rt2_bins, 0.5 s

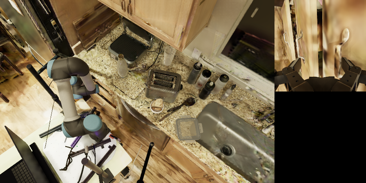R 306 435 -144, 55 0 -83, 83 0 55, 85. Camera -110 -497 1435, 35 30 -89, 65 -76 0

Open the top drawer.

0 106 127 129 138 138 135 0
